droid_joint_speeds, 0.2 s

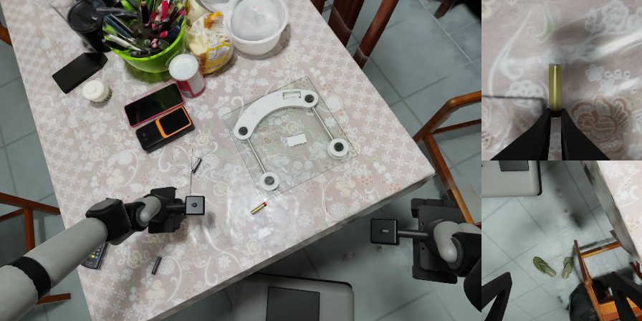R joints -55 73 -75 -140 -6 58 -57, 310 -189 151, 2 -2 -100, 100 -2 2, 89. L joints -55 67 -89 -88 16 4 -36, 333 317 16, 4 -26 -97, -99 -14 0, 9. Camera 240 70 809, 29 14 -95, 11 -99 -11

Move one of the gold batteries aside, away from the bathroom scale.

[0.00, 0.00, 0.00, 0.00, 0.00, 0.00, 0.00, 0.01, 0.00, -0.01, 0.02, 0.03, 0.00, -0.05, -0.04, 0.95]
